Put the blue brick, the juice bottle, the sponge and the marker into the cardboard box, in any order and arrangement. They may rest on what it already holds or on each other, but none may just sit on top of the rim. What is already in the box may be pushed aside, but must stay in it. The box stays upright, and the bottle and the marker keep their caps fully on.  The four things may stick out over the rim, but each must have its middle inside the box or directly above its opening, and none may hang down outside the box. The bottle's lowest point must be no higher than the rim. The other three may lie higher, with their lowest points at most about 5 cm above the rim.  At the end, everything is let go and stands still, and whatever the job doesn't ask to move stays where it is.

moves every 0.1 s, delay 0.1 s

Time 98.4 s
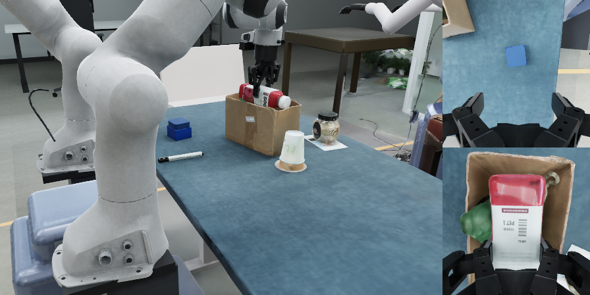C523 R535593571496600499573504569050e504502460 L458564590500600500411500455085e370474513

R508508508501500496490
R506508507501501497490
R506508506
R506508505
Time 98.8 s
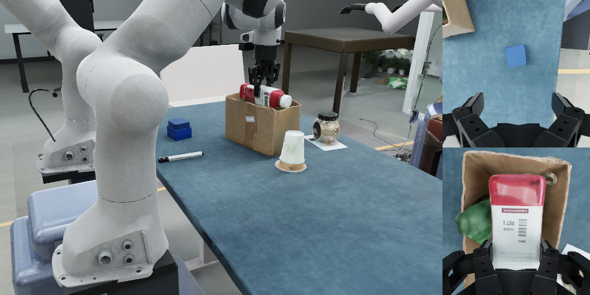C523 R535593572499600499572502570050e504502461 L458564590500600500411500455085e370474513

R505508505
R505508505
R505508505
R505508505
R505508505
R505508505
R505508505
R505508505
R505508505
R505508505501502499518 L504513493500499500500
R505508505501502499518 L509525486500497500500
R505508505500502499518 L513536479500496500500
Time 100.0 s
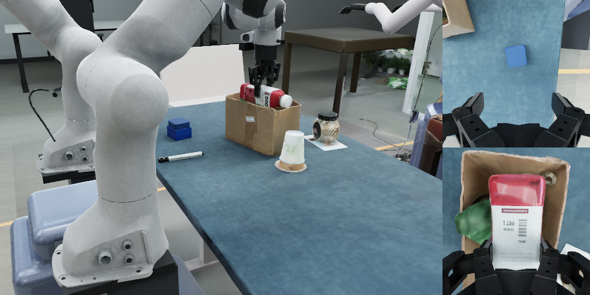C523 R536593573499600499572501570053e504502461 L459565590501600500411500455085e370474513

R504492504500502499512 L512546479500494501500
R501472502 L510550483500494501500
R499451501 L508552488500494501500
R497451498 L506541492499495501500
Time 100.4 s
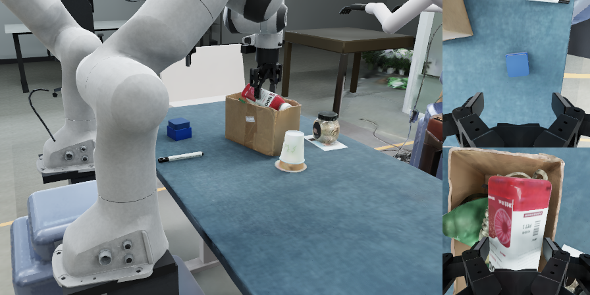C523 R537594574499600501572500569068e505503462 L461577585501600501412501452085e372473515

R495445491 L505541494499495501500
R493443485498502500500 L505542495499494501500
R492440480498502501500 L505547495500494501500
R491449481498502502500 L503539495499495502500
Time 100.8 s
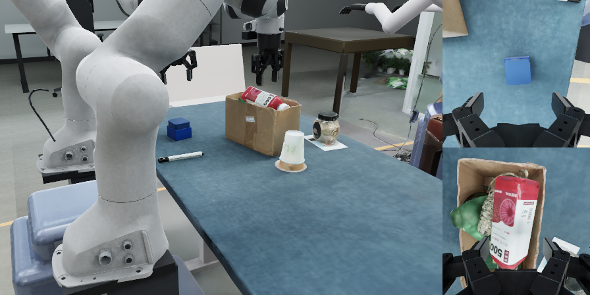C523 R539583575502600501573498568068e503501461 L462589584501600501414502449085e379470519

R490454471498504503500 L502542496499495502500
R488459462499506503500 L503544497499495501500
R487461453499508503500 L503549497500495501500
R487468455498507502500 L502541497499496501500
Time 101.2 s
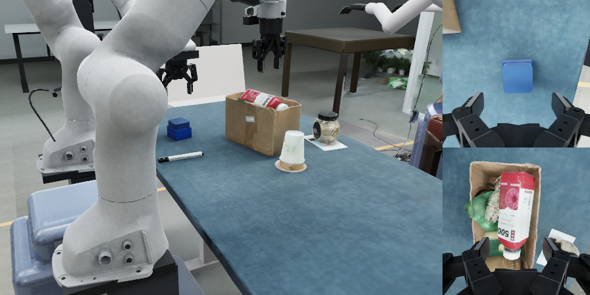C523 R539572572501600502576498565068e500495457 L463600583501600501416502446085e387468524

R485477448497507501500 L501528497499497502500
R483485443497508501500 L502514498499497501500
R481491438498509501500 L504505499
R483494445498508501500 L505500499
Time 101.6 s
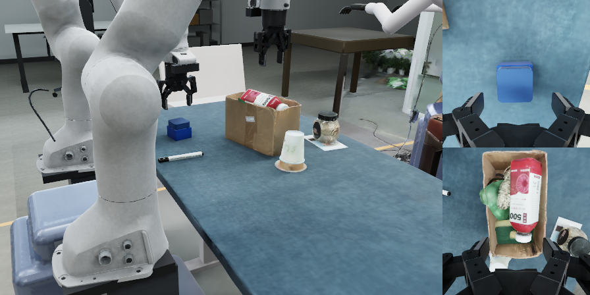C523 R539566562500600502580499560068e497488449 L462609583500600500417500445085e396467530

R484495442498508500500 L505499499
R483495440498509500500 L504500499
R482496437498509500500 L504500499
R484496445498507499500 L503500498
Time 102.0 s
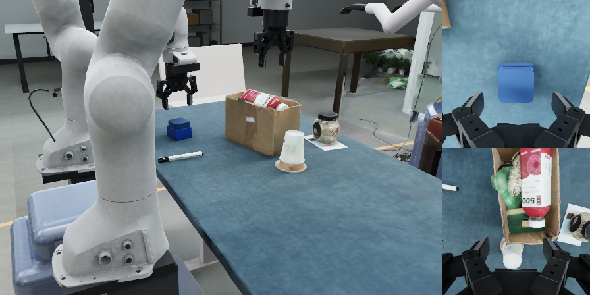C523 R539565550499600502585500553068e491480441 L463609583501600500418500443085e396467530

R485496442497506498500 L502501499
R484497441497507499500
R484498437498508499500
R486499445498506499500
